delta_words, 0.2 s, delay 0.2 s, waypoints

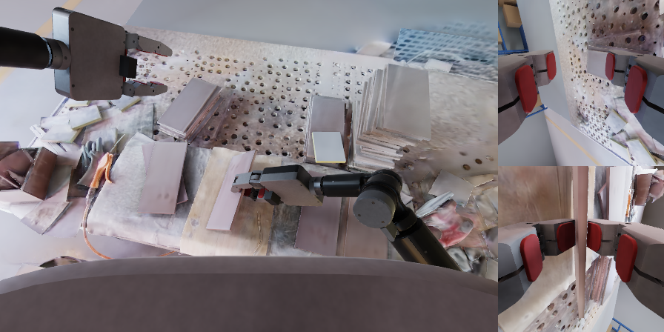R -47 691 288, -75 62 24, -59 -79 19, 11. L -237 439 530, 32 67 67, -29 74 -60, 77. Base. Camera 759, -1 88 47, 100 1 0

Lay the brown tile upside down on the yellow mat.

R right 1 down 17 away 1 tipaway 0 open 24 L right 0 tipaway 0 close 2 B500500500
